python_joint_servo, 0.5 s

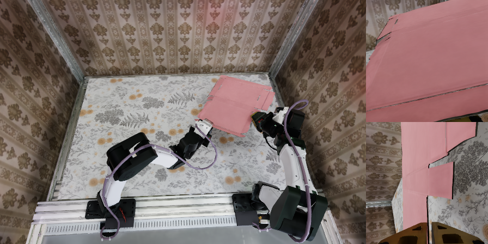R joints -21 59 36 -13 -42 49, 317 -309 194, 80 40 -45, -28 -42 -86, 1. L joints -60 117 53 56 -22 -2, 318 -124 135, 78 -61 -14, -62 -78 -2, 0. Camera -146 25 935, 52 -3 -86, -5 -100 1
right.servo_j([-0.366, 1.029, 0.629, -0.227, -0.726, 0.857])
right.gripper.move(0.001)
left.servo_j([-1.051, 2.037, 0.928, 0.975, -0.383, -0.026])
left.gripper.move(0.000)

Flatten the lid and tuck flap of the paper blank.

right.servo_j([-0.347, 1.067, 0.535, -0.095, -0.708, 0.870])
right.gripper.move(0.000)
left.servo_j([-1.039, 2.077, 0.917, 0.986, -0.371, -0.037])
